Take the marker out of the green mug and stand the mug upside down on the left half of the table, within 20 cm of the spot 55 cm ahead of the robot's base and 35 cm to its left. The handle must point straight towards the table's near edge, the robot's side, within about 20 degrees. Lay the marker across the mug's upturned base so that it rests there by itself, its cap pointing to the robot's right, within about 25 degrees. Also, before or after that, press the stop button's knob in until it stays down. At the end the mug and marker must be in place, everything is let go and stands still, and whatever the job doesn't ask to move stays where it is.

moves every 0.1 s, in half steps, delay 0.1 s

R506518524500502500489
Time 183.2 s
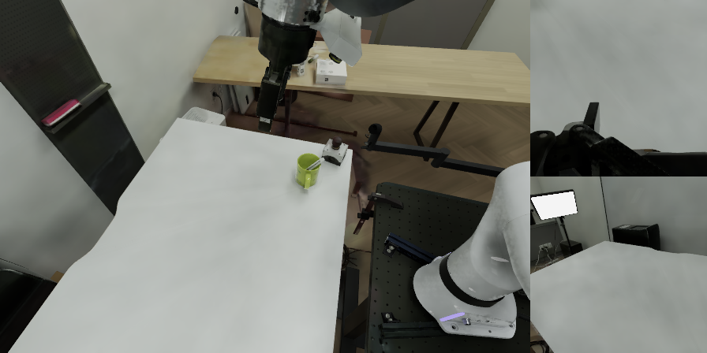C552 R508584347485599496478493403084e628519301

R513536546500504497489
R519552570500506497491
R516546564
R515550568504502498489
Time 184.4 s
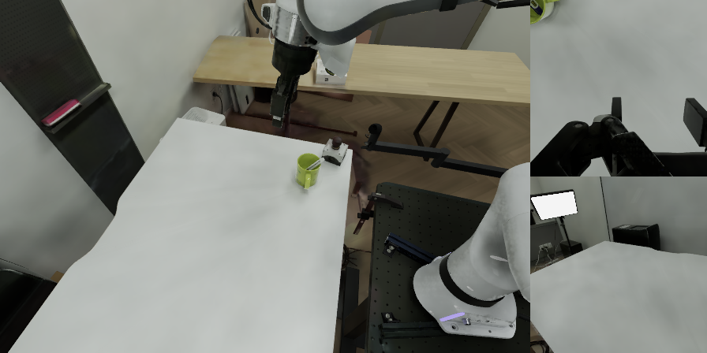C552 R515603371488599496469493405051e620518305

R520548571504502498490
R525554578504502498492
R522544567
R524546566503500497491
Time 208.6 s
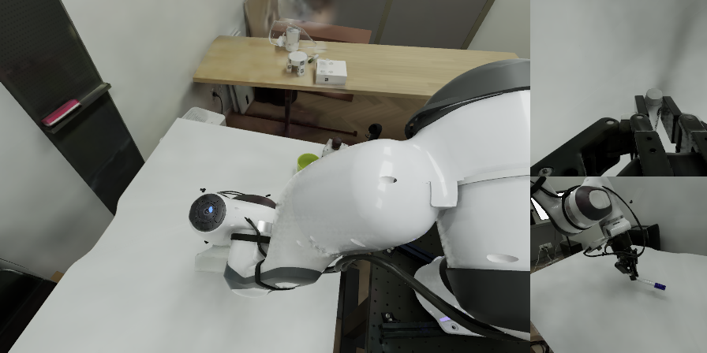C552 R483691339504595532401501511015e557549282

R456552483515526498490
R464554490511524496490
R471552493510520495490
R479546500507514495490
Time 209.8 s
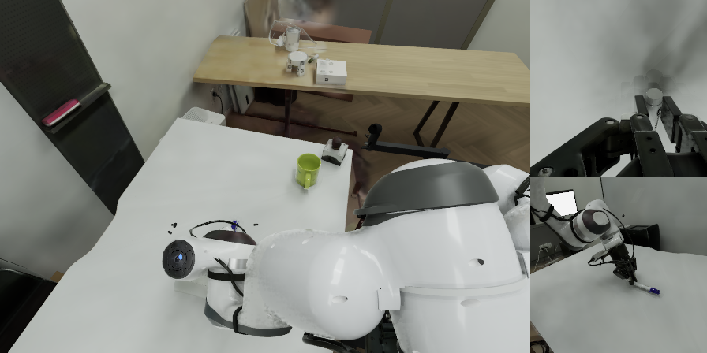C552 R475704335509590542403498525015e549567272

R498520499494504498490
R500516497494504498490
R500514497494504498490
R500514497494504498490
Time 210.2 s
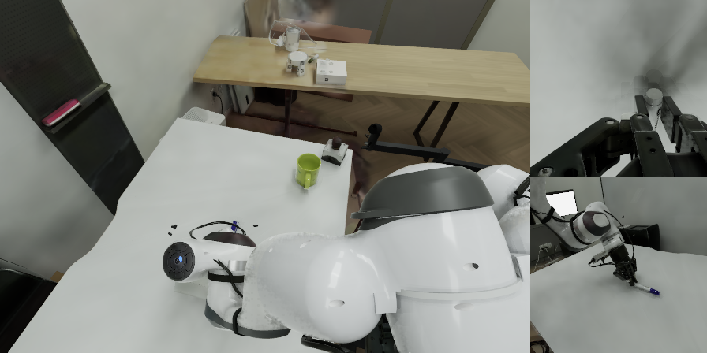C552 R475705335509590542403498526015e548568272

R501512498495504496490
R503508500
R502504501
hold
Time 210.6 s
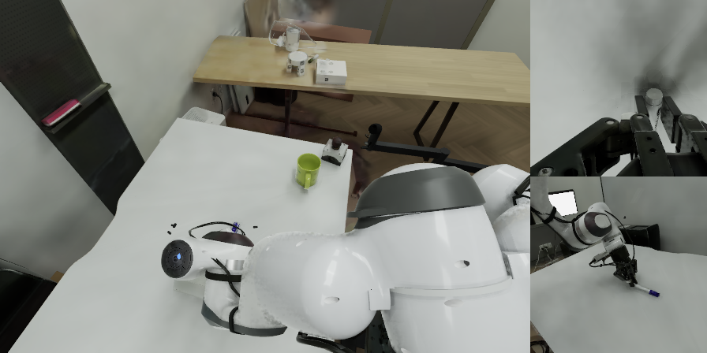C552 R475706335511591540404499528015e548569272

hold
R504502498
hold
hold
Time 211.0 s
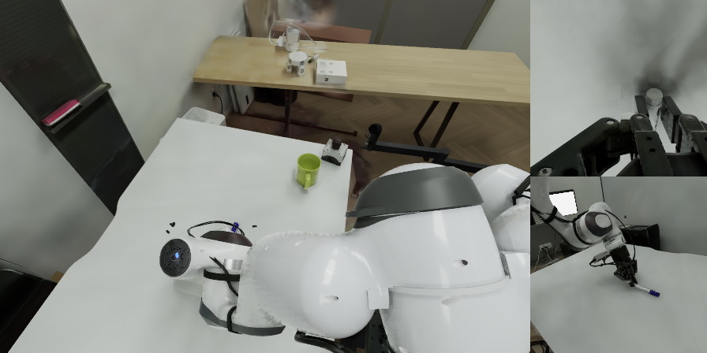C552 R475706335512591540404500528015e547569273

hold
hold
R501500498499500502520
R501500498499500502520
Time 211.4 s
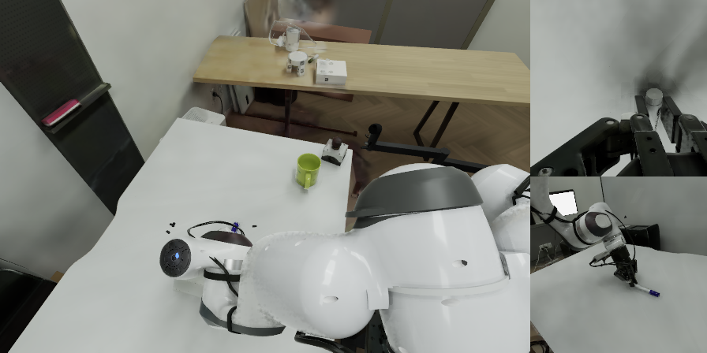C552 R475707335512591540404500527015e547569272

R501500498499500502520
R500498503502498501511
R499496504
R499494504
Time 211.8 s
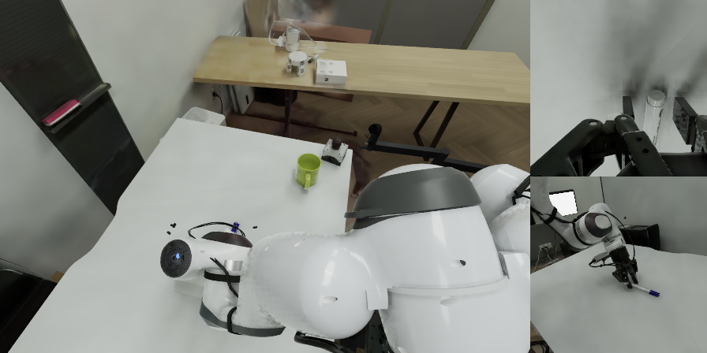C552 R475707335512591539404501528034e547570273

R499494504
R499494504
R499494504
R499494504
R500494503
R500494503
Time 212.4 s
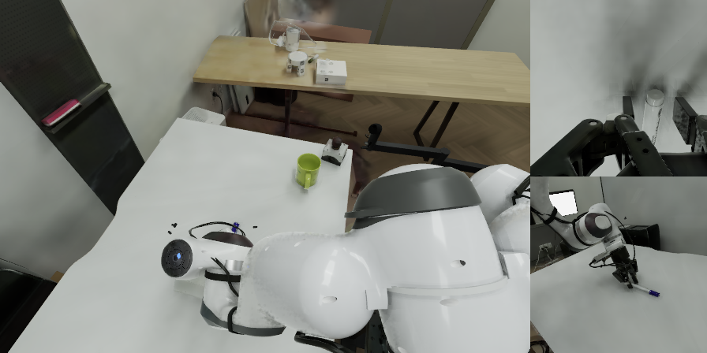C552 R475707335511591539404500527034e547569272

R506450505
R513408509498500499500
R536402523494498500500
R559412533490498499500
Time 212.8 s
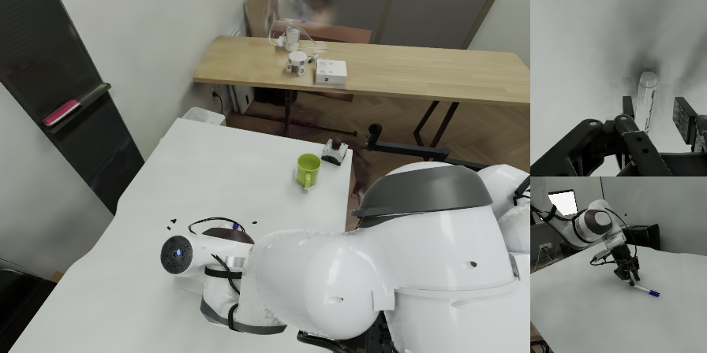C552 R474702338510591541404498526034e549567272

R581432541486498498500
R564458530487498499500
R565470532489496501500
R565474535487496502500
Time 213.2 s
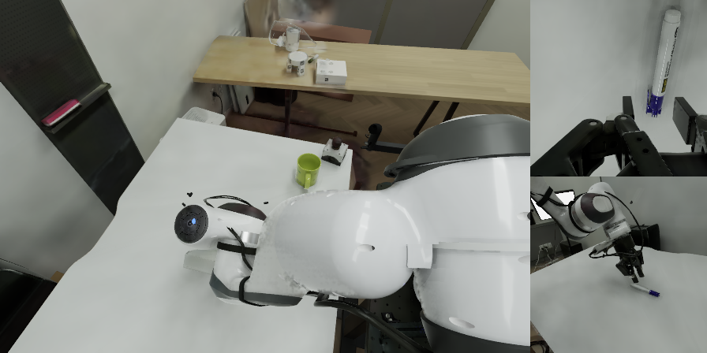C552 R483693344510592538403500525034e553556276

R570474545487494502500
R555478535487496502500
R555474537487496502506
R555470540486496504506
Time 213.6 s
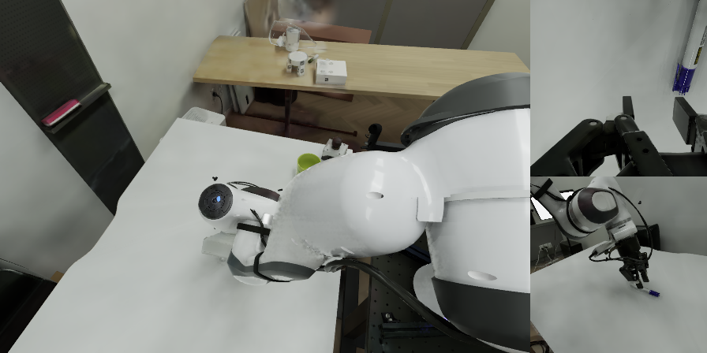C552 R492691351509594534403501523035e556550282

R561470545486494504505
R548474534488496505500
R549472535488496505500
R551472536486496504500
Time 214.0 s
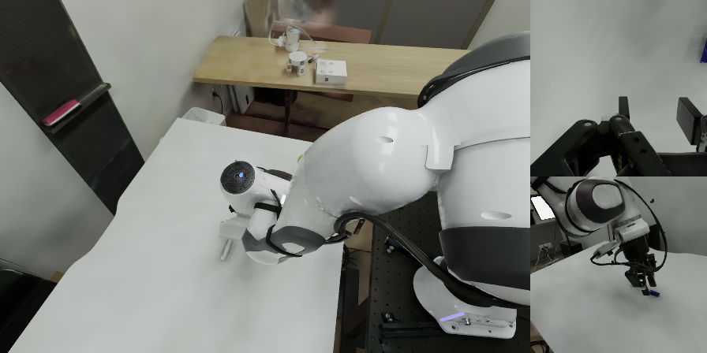C552 R501688359507595530402501521041e559544288

R558470543485494505500
R543474532488496505500
R546472535488496505500
R548472536486496507500
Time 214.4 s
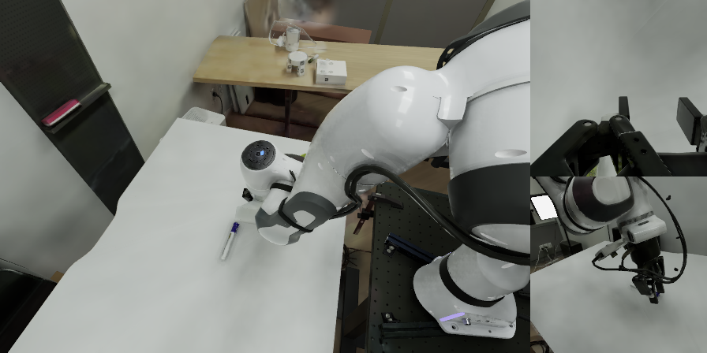C552 R510686367507596526402501519041e563540296

R554472542485494505500
R541476533488496505500
R542472537488496505500
R544470538489496506500
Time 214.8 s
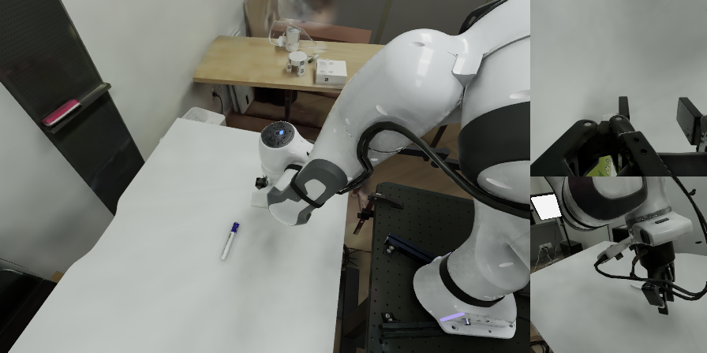C552 R519683374506597521402502517041e568535303

R553470546486494507500
R539474537489496506500
R541472541489496506500
R543470542489496506500
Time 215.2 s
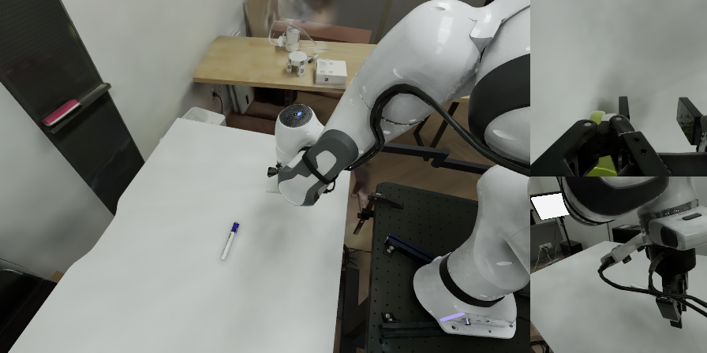C552 R527681381505598517401502515041e573532310

R547472544488496505500
R541476535488498505500
R535476530488500505505
R528478522488500505505
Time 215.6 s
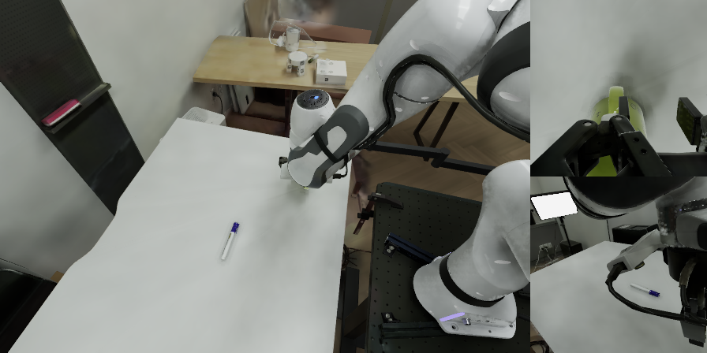C552 R535678388503599515401501512041e578530315

R522480517488500505500
R519482514489500504500
R514484512489500504500
R509484508489502504500
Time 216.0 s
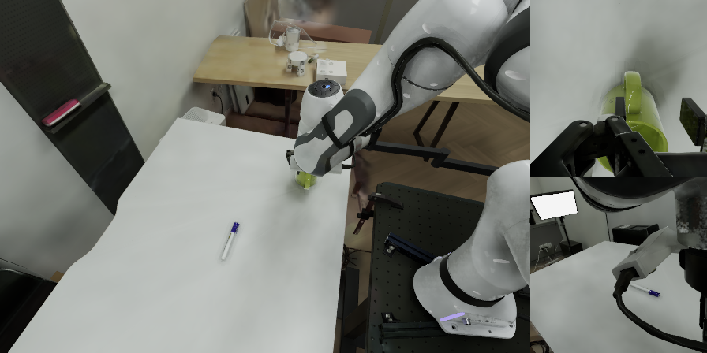C552 R540677393502599512401501510045e581529318

R505486507489502504500
R505486507490502502500
R503486508490502502500
R502486510492502503500
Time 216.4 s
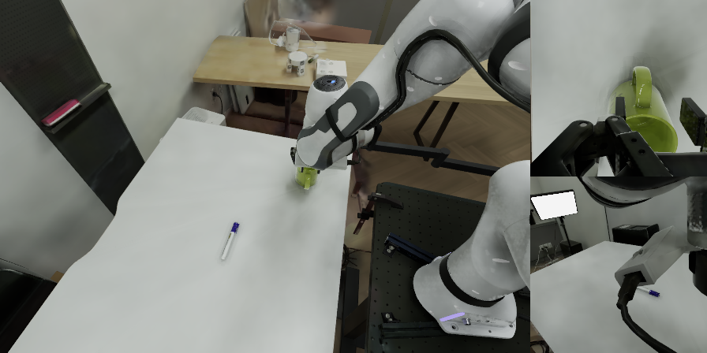C552 R543676394502599510400501509045e583528319

R498486509492502503500
R493486505492504503500
R490488502493504502500
R486488501495504503500
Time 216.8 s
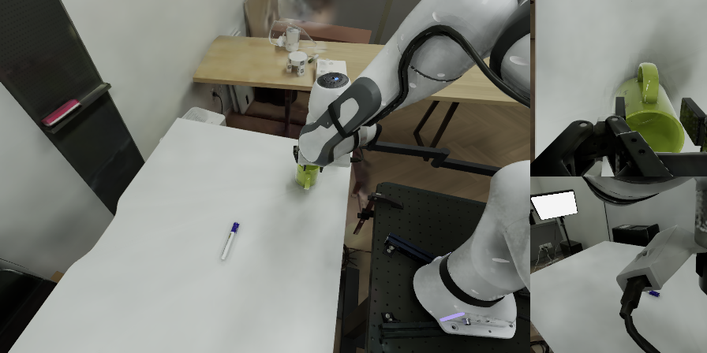C552 R545676395502600510400501509045e584528319

R486490501495504503500
R487490502495504503500
R489490504495502503500
R493492505
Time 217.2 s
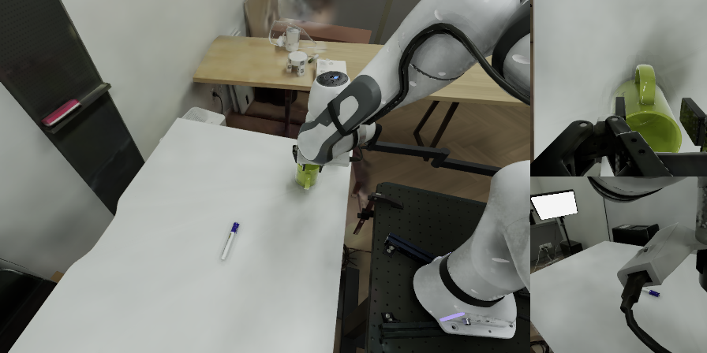C552 R544675395501600508400500510045e584528319

R497496503
hold
hold
hold
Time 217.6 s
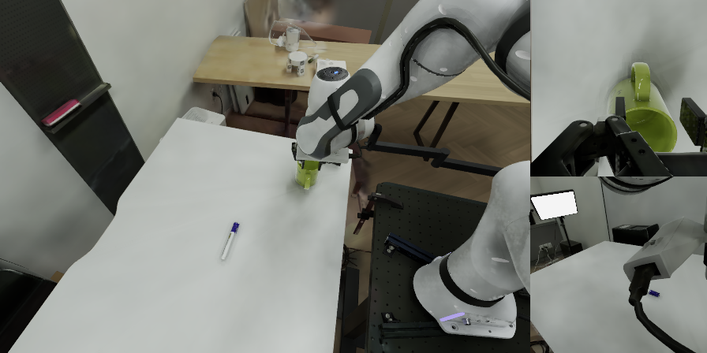C552 R543674395500600507401499510045e585528320

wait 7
R503532497501504498500
R504560495501506498500
R503570497503506497500
R505578507505504497500
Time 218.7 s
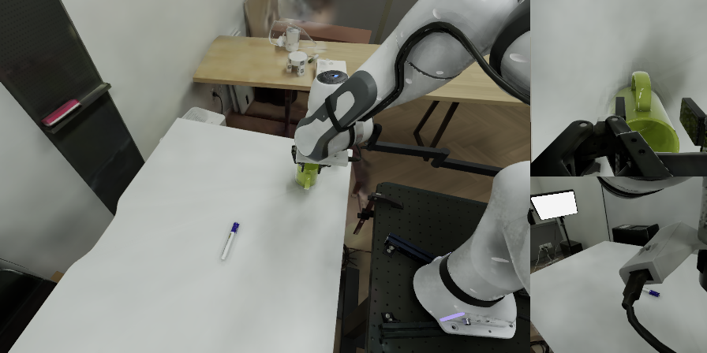C552 R543677393499600505401499512045e583529321

R504574514505502497500
R500566518505502497500
R496552523507502498500
R493542526507500498495
